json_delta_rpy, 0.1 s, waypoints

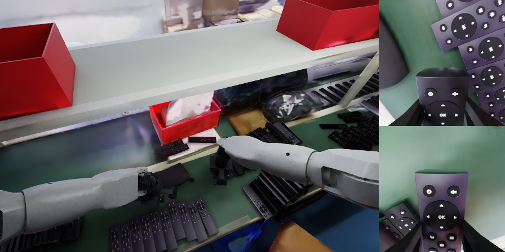R 621 -83 83, 1 3 -100, 10 99 3, 41. L 494 205 89, 12 -8 -99, -99 8 -12, 42. Base. Camera 159 62 906, 69 0 -73, 0 -100 0

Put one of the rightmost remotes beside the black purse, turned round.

{"right": {"position": {"x": 14.6, "y": 2.6, "z": -1.0}, "rotation": {"roll": -1.1, "pitch": -0.5, "yaw": 8.2}, "grip": 0.00}, "left": {"position": {"x": 13.1, "y": -16.7, "z": 2.9}, "rotation": {"roll": 1.0, "pitch": -0.6, "yaw": -6.4}, "grip": 0.00}, "base": {"forward": -0.3, "left": -0.3, "turn_left": 0.0}}
